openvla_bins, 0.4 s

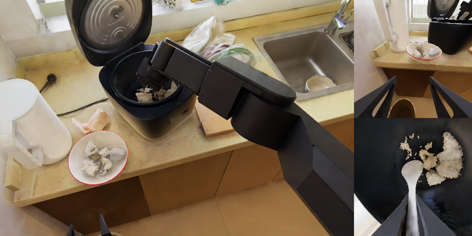R -92 -95 809, -37 40 84, 88 44 18, 15. L -227 268 643, -33 -62 71, 94 -28 19, 70. Camera 773, 0 -56 -83

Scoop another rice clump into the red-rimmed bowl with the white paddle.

125 133 122 118 121 117 0 128 128 128 128 128 128 180
